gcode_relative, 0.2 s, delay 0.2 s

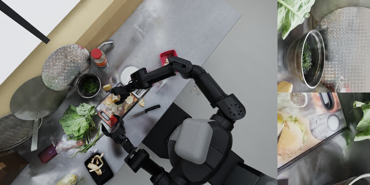R 561 91 31, 36 62 -70, 87 -50 -1, 74. L 483 217 144, 95 -16 -26, -17 -99 0, 92. Camera 341 45 1191, 8 -10 -99, -77 -63 0

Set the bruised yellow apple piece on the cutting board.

T1 G91 G1 X0.0 Y0.0 Z0.0 A0.1 B0.1 C0.5 S88.7
T2 G91 G1 X0.0 Y0.0 Z0.0 A0.0 B0.0 C0.0 S66.3
